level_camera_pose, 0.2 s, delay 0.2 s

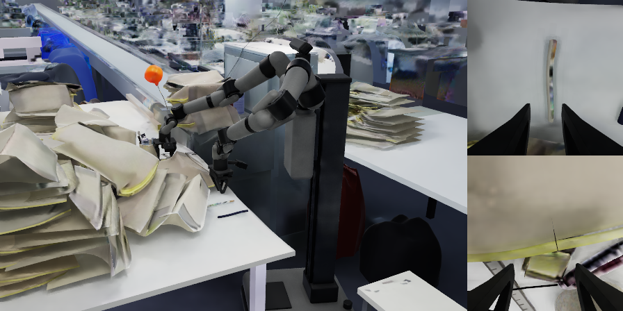R -336 788 2133, -6 100 6, -94 -4 -34, 55. L -50 750 1669, 1 100 1, 44 0 -90, 28. Camera 812, 0 34 94, 100 0 0
R416697783494600506406496466055 L488688667501600501544500410028

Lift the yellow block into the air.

R416699783493600505406495465057 L487684668501600500544500410029
